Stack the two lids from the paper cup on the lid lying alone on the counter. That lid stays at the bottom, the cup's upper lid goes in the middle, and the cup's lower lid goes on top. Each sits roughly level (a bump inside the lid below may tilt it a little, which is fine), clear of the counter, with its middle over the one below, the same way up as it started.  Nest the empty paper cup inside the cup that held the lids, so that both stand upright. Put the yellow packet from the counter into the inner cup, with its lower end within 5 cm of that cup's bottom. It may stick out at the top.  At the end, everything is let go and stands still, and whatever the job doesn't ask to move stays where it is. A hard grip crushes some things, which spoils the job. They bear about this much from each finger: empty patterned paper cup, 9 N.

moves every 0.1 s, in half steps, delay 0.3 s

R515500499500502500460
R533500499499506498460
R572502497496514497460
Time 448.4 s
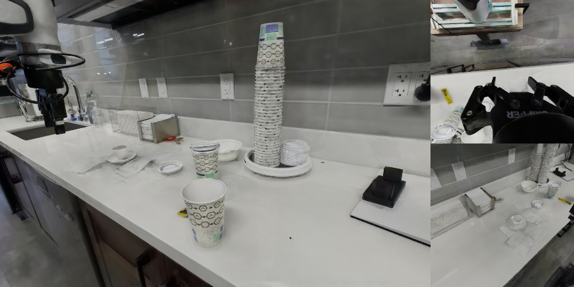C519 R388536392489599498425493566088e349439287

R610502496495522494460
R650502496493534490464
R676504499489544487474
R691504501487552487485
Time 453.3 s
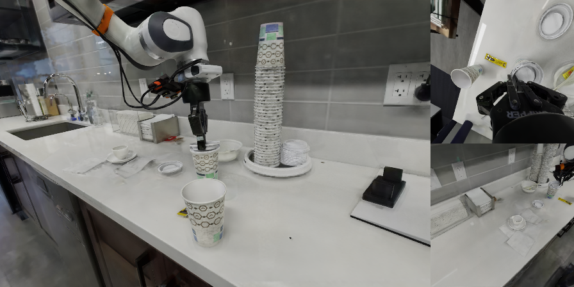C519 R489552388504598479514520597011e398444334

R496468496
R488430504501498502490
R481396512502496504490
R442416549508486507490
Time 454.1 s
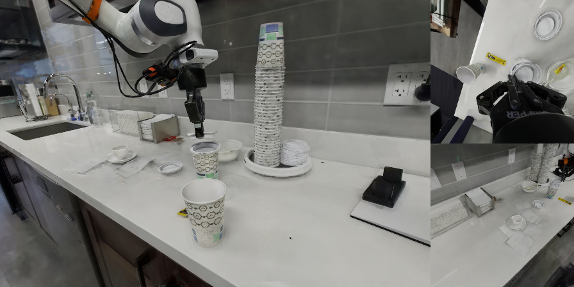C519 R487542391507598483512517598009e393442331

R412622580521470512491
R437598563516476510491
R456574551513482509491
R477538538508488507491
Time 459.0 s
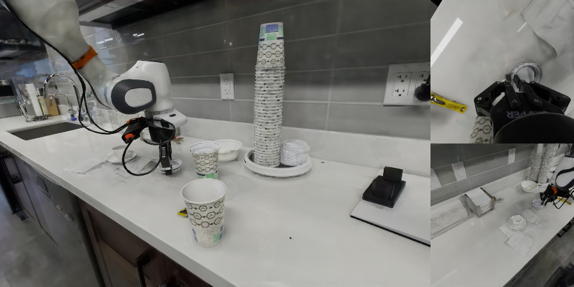C519 R457581413498599512488488598021e395444337

R535360489492476497500
R550334479487464497500
R571324471485454496507
R585326464480450496507
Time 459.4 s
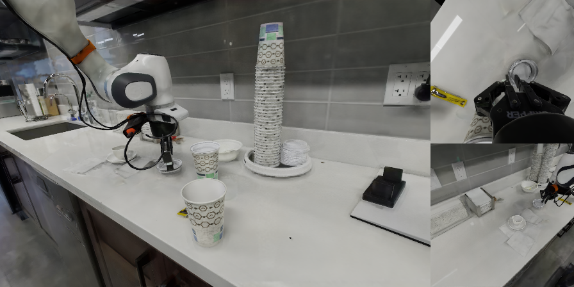C519 R459574414499599513484487598021e393443335

R601374461479454495505
R613420461482458496500
R596472468483470497500
R580506476487478500500
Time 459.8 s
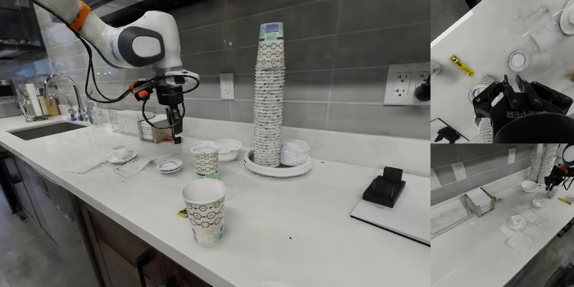C519 R469550412499600508462492592028e390440331

R551516486487488502500
R530508492489494501500
R515496495491496500500
R510488493491498500500
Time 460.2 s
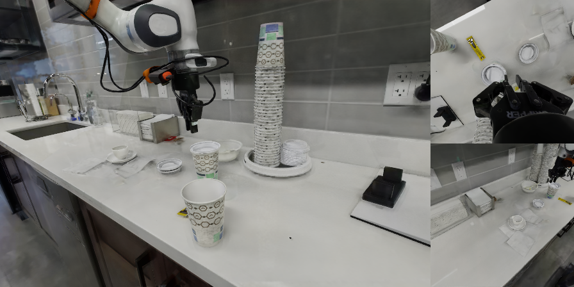C519 R482545408500600504449496586028e393442331

R507484492491498500500
R507484492491500500500
R506488495493500499500
R504494498
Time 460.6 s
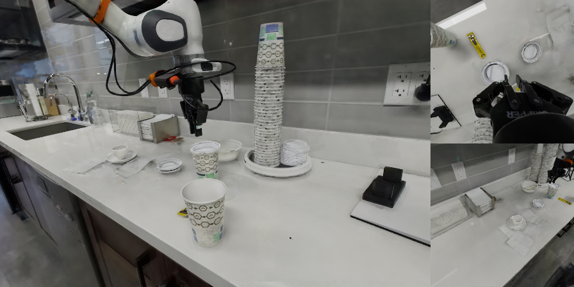C519 R484547408499600503447497585028e396444333

hold
hold
hold
hold
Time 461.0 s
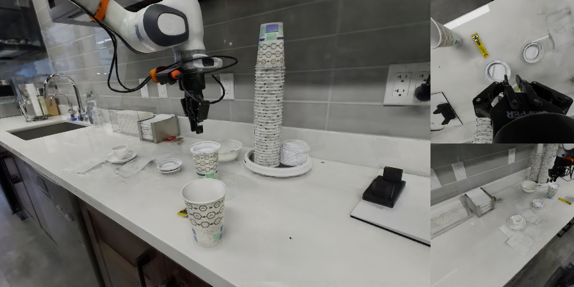C519 R485545407500600500446500584028e396444333

hold
hold
hold
hold
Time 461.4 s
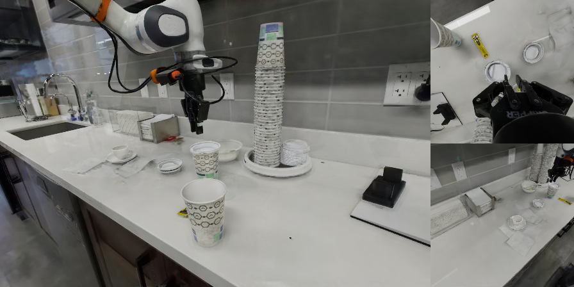C519 R485545407500600500446500584028e397444334

R499512498
R499524498
R499542498
R502556499
R503558501
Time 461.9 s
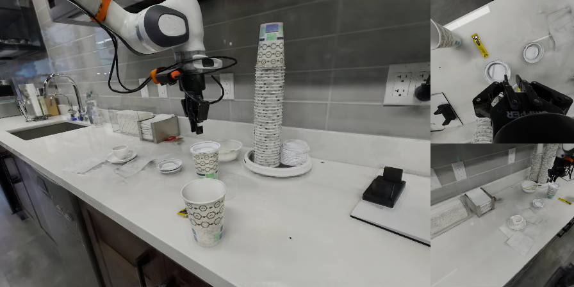C519 R485546407500600499447500585028e397444334

R504554503
R504542503
R503530501
R503518501504502496500
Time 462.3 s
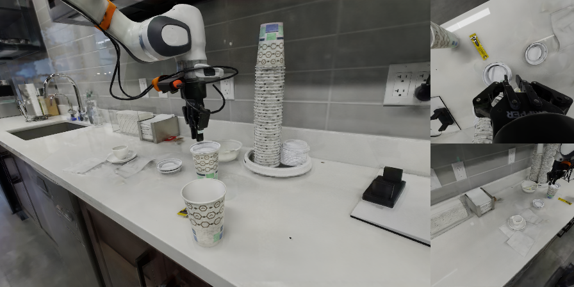C519 R485552406498600498447501585028e399445335

R501510502504502496500
R501506502
R500506500
R500506500504500496472
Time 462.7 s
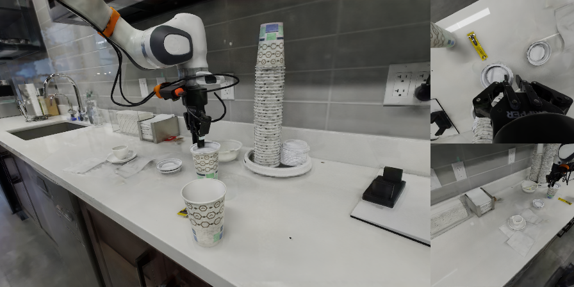C519 R485556407498600498447501585028e400447336

R497506499503500496472
R496502497502500499476
R496498497502500499486
R495496498500500500490
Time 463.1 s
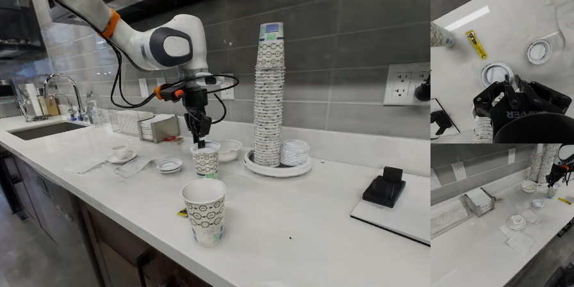C519 R486557407499600499447500585019e400446336

R495498498500500500490
R497482499500500500490
R497468499
R490432507
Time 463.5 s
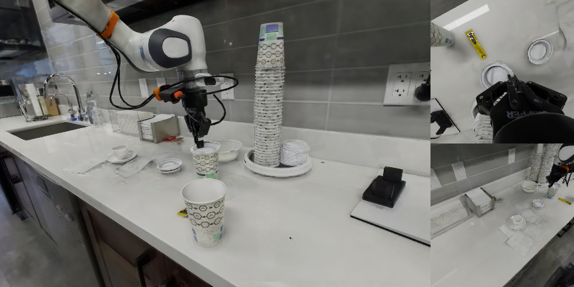C519 R485557407500600500447500585010e400446336

R481400512
R442416549
R406444585
R384506607
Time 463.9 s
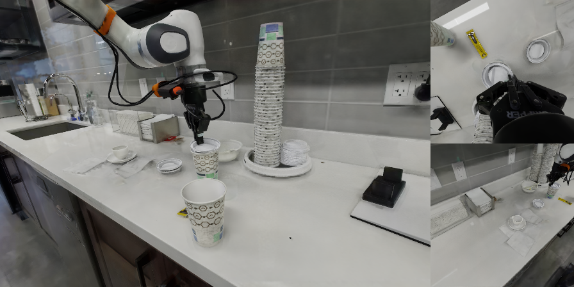C519 R485552407502600501447500585008e398445335

R377556615496500506492
R391590599496500506492
R413604590
R445592570
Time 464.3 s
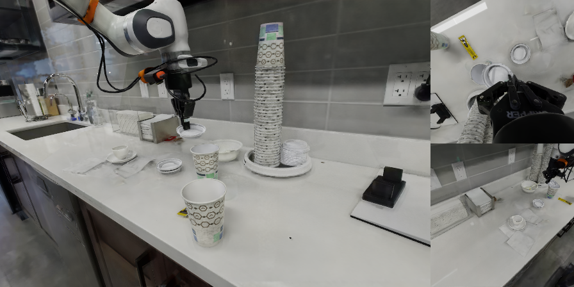C519 R472545419502600501447500585008e393443335

R464572554
R488540535
R502518521
R509506513
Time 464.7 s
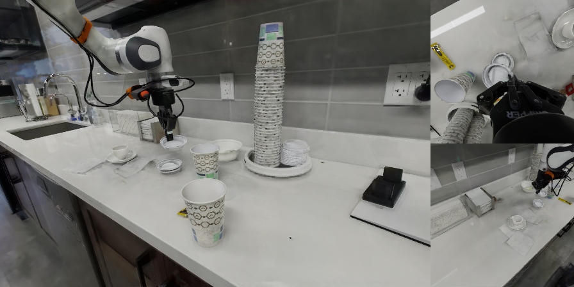C519 R456558432500600500447500585008e393445341

R512502510
R510502511
R510502511
R509502509
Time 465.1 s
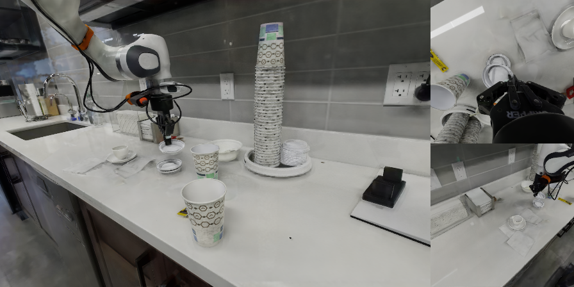C519 R454562434499600500447500585008e394447343

R506504508
R504502503
hold
hold
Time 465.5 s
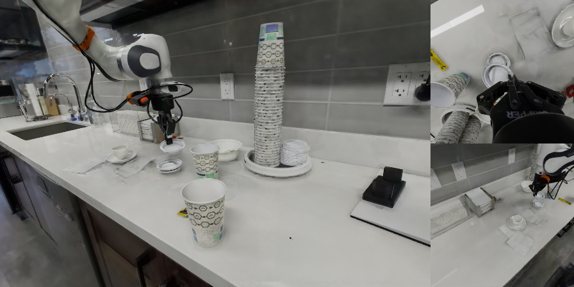C519 R455562435500600501447500585008e394447344

R498498496
R496498496
R496498496
R497498495
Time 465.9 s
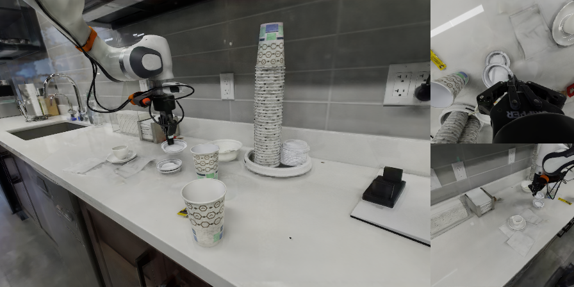C519 R456562436500600501447499585008e395448345

R498498496
hold
hold
hold
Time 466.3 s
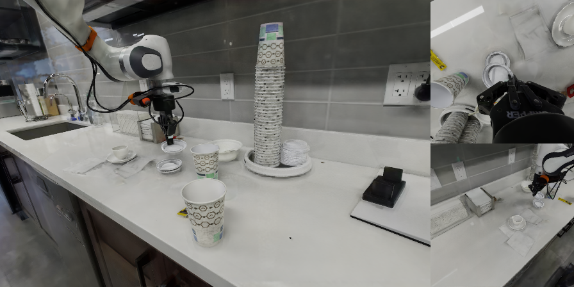C519 R456562436499600500447499585008e395448345

hold
R492506493496500497492
R484512486493500495492
R472530480487500491492
R462544477483500488492
R463554480482500487492
R472560485483500488492
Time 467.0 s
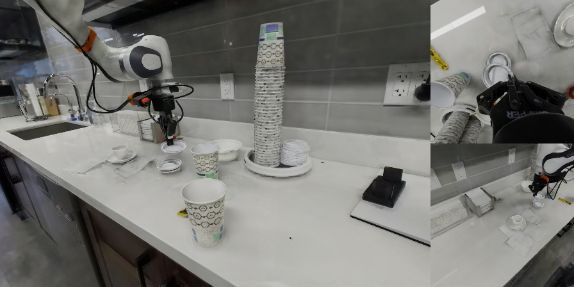C519 R456563435501600498447502585008e395448345

R486558489487500491492
R495556494490500494492
R501548497496500496492
R501540502
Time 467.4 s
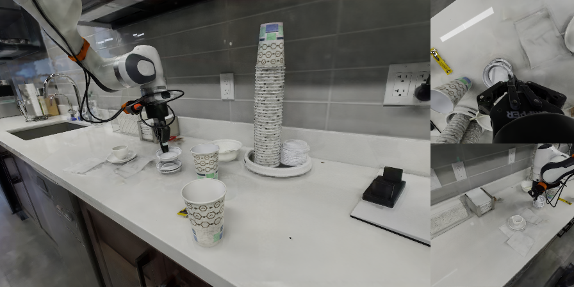C519 R451569432507599489447513584008e394449347

R501532506
R503526510
R501520511
R501514511
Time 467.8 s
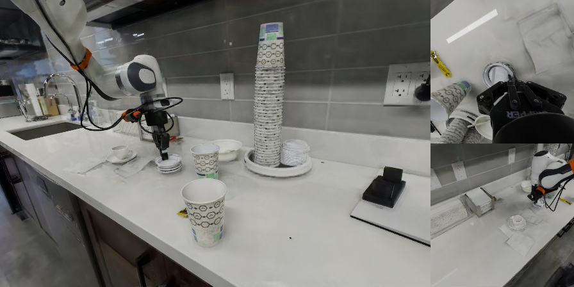C519 R450575430508598484448517583008e395451349

R501514511
R501514511
R501514511504500498514
R500514509504500498513
R498514505502500499512
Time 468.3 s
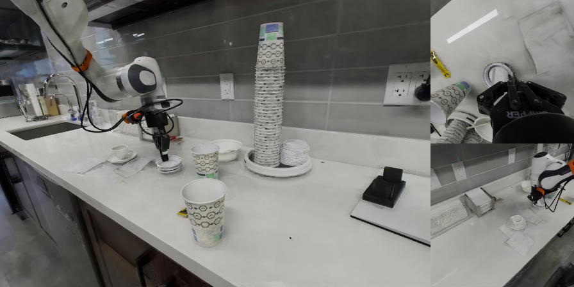C519 R451576430508598484448518583008e395451350

R496510502
R498486496
R499464498
R507426483496492504500
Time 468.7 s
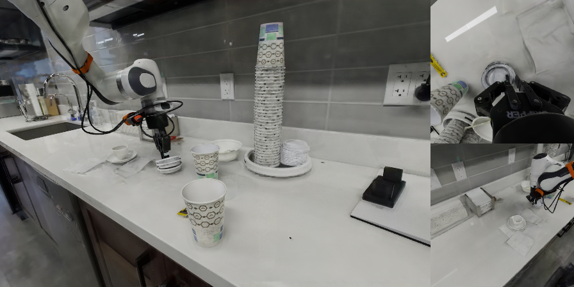C519 R451578432509599486448517584021e395452351

R514390466490484507500
R528362426477468516540
R539348395470456524540
R554362366462446532540
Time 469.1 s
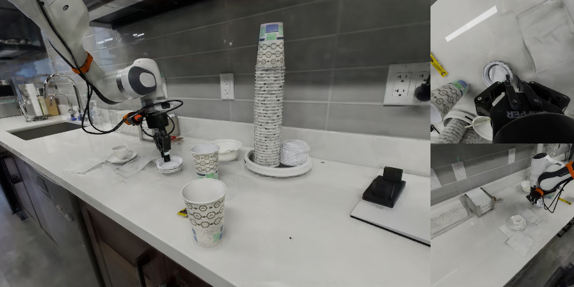C519 R452576432510598485447518583020e395451350

R561384349458438537540
R564420338454432541540
R569444334451428540535
R572466332449426541525
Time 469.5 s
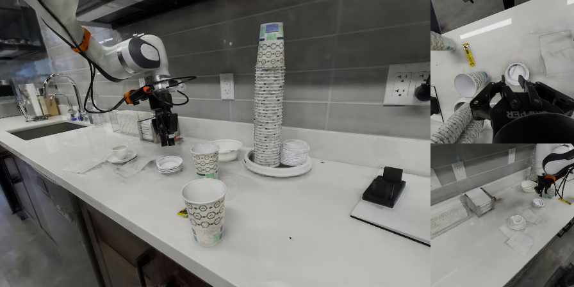C519 R459557417506595471430525567048e393447345

R574480331449426541516
R575496333451428540506
R574512331451430540500
R565528340455440536500
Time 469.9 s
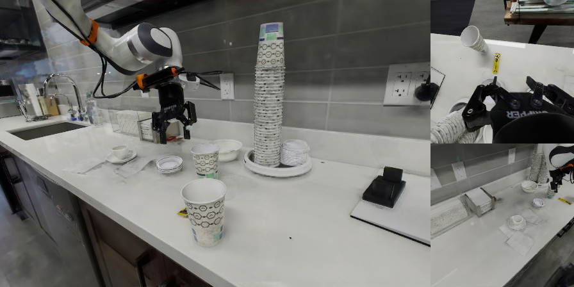C519 R471550392505586450408523532085e395446341

R558538352462448532500
R543536389474460524500
R532528417483470520500
R517512453491480513500
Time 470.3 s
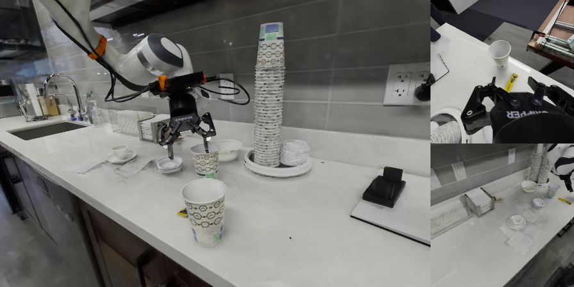C519 R483553367511573432401511496088e399447340

R509498478496488511500
R503492492499492507500
R502490495501494506500
R502490495501494506500
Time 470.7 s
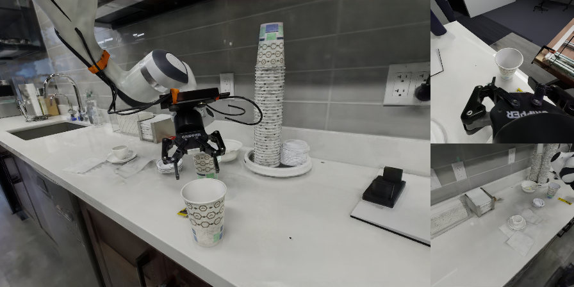C519 R488559355515567427402503482088e401448339

R502490495500496504500
R502490495
R500490496
R499490498
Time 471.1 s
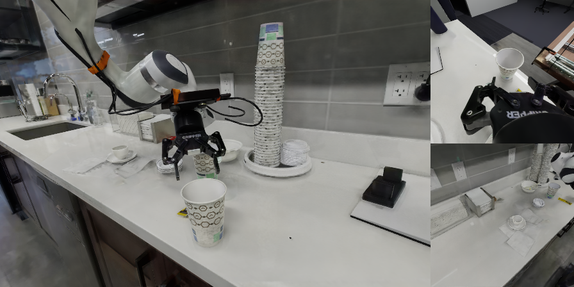C519 R489559355515566427402501480088e401448339

R497492499
R496496500
R495498498
R495500498
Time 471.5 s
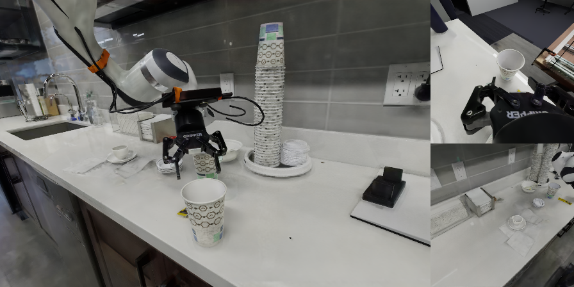C519 R489558354515567427402500479088e401448338

R496502497
hold
hold
hold
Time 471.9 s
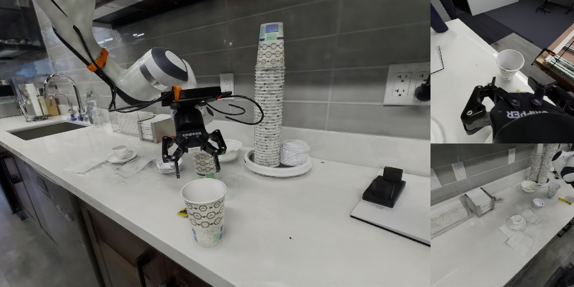C519 R489558354516567427402500479088e401448338

hold
R503508487
R506518477
R511532459
R515544445
R516546443
R517546445
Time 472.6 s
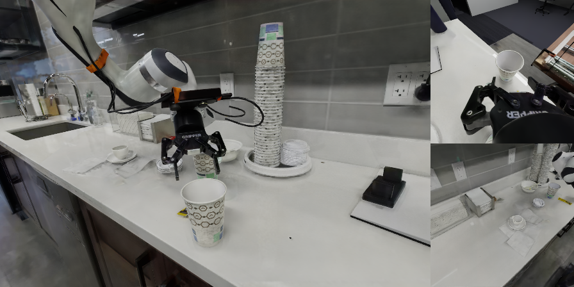C519 R489559352515566427402499479088e401448338

R514538457
R514532466
R512526479
R511520486
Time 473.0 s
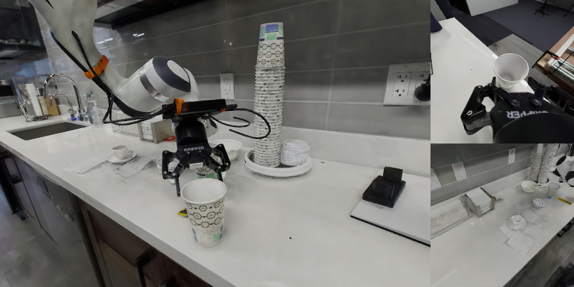C519 R490564343514566426402498479088e402448336

R509516496
R509514500
R508512503
R510510502
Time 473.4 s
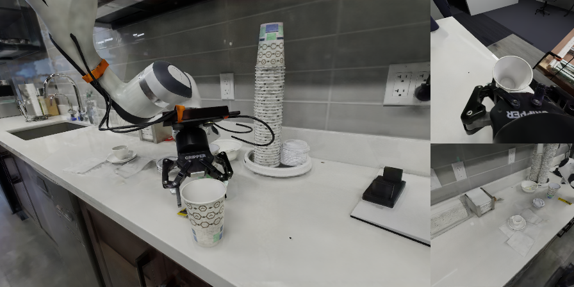C519 R491566339514566426402498479088e403448335

R510510502503500496494
R510512502503500496494
R507510501
R505508502
R504500503
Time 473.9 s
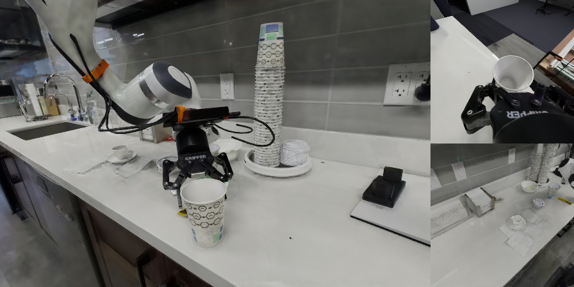C519 R491567339515567427402499479084e403448335

R502490504
R502474504
R502458504
R502436513
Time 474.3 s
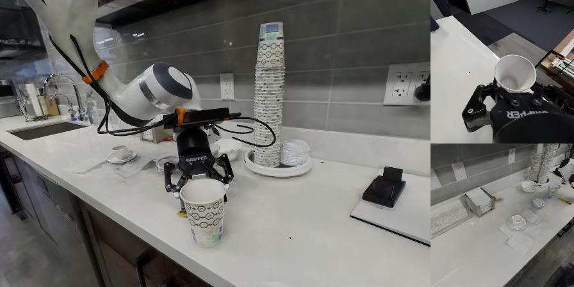C519 R492568338515567428402500479082e403447335

R499418521
R493404539
R488396557496500506500
R482392581497500508500
R480390595498500510500
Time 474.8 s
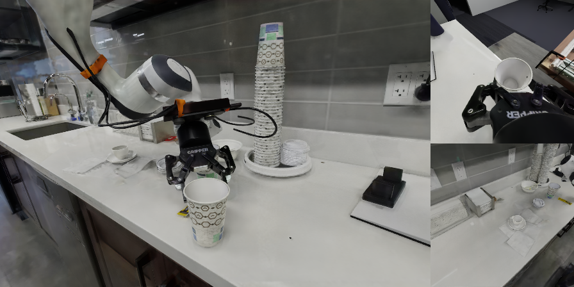C519 R494562340517567428402503479082e401446334

R479388611499502512500
R480386622499502512500
R482394639500502513500
R484406651500502513500
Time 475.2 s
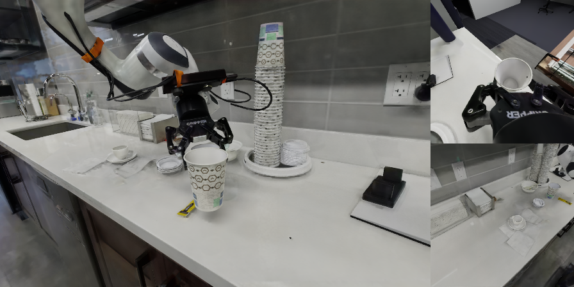C519 R494547351520566427403505478082e398445335

R487444661500502513500
R488476665498504514500
R489508648496504515500
R492526631496504515500
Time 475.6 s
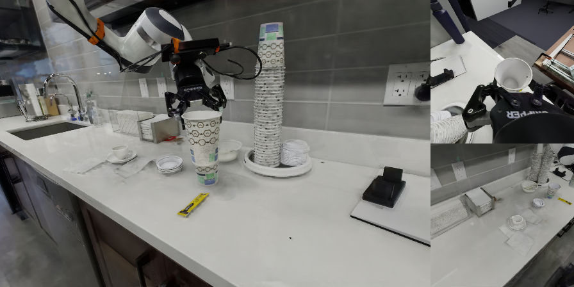C519 R493530370521566428403506478082e397447340

R492528600498504514500
R491522576500506513500
R488510548501506515500
R484500530501506515500
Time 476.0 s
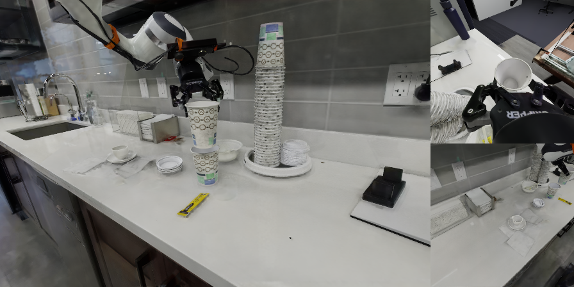C519 R492529390521566428403506477082e402455351

R482496518500504513500
R480494514500502513500
R477496512500502513500
R476496510500500513500
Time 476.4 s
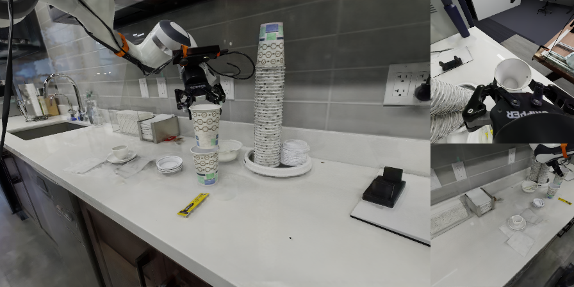C519 R494532396520565427403506478082e405462357

R480498510501500511500
R487500506502500508500
R495500503
hold
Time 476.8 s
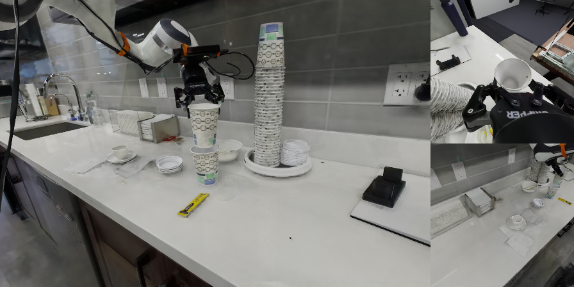C519 R492531397517566427402502479082e406463358

hold
hold
hold
hold
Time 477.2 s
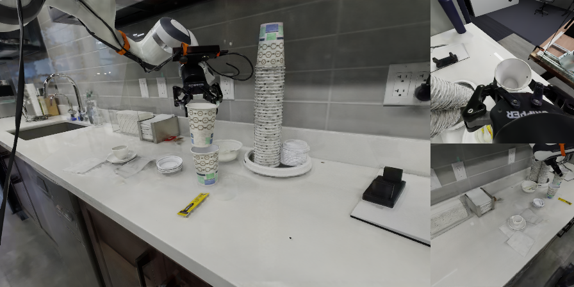C519 R491531398515567427402500479082e406464358

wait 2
R501512497
R501522497
R502548499
R502570499
R503584501
R503590501
R502582499502500495500
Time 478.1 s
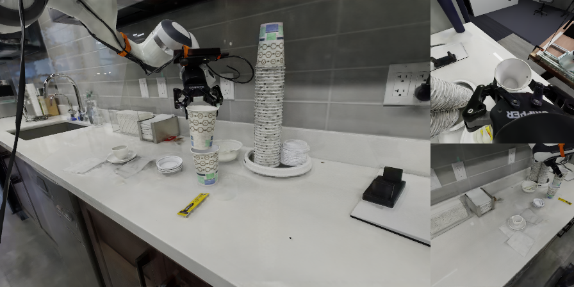C519 R491534397514567427402498479082e406465359

R500572500504500494500
R500558500504502494500
R500546500504502494500
R503536501504502494500
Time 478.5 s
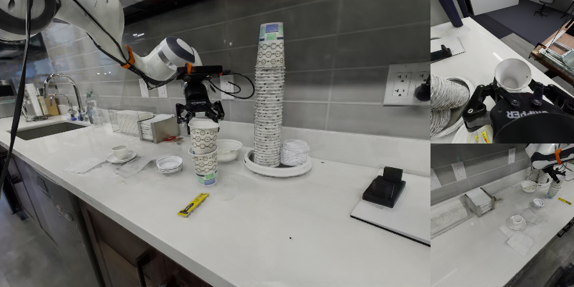C519 R491546397514566426402497478082e408468360

R503528501504500494500
R503522501504500494500
R501516502504500494500
R502512499504502494506
